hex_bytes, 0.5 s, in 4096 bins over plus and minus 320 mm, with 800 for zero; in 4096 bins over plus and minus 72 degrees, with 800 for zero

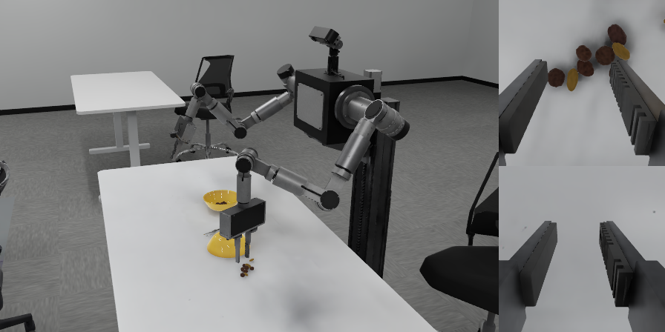R -332 716 2078, -40 91 -14, -33 0 94, 24. L -22 813 1392, -2 100 -1, 69 2 73, 35. Camera 869, 0 34 94, 100 0 0

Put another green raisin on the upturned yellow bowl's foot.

800800800800800800BA17307D481C7EE7F68CA9CC
